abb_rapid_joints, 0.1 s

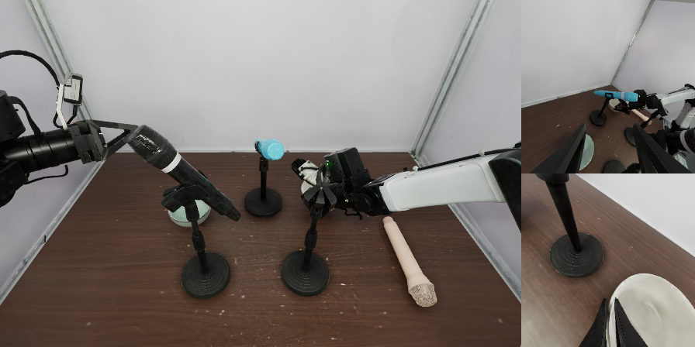R joints 32 114 67 7 -1 -14, 443 -120 67, 64 41 -64, 66 -73 19, 11. L joints -2 72 51 17 52 -20, 362 252 319, 58 -81 -6, -73 -55 40, 63. Camera -86 8 581, 77 -1 -63, -1 -100 0
T_ROB_R: MoveAbsJ [32.5,113.6,67.1,6.6,-0.6,-14.3], vmax, fine, tool0;
T_ROB_R: g_MoveTo 11.0;
T_ROB_L: MoveAbsJ [-2.1,71.8,50.5,16.9,52.0,-19.6], vmax, fine, tool0;
T_ROB_L: g_MoveTo 62.8;

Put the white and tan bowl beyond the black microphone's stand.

T_ROB_R: MoveAbsJ [32.7,110.4,67.9,7.0,0.2,-14.0], vmax, fine, tool0;
T_ROB_R: g_MoveTo 0.0;
T_ROB_L: g_MoveTo 63.5;
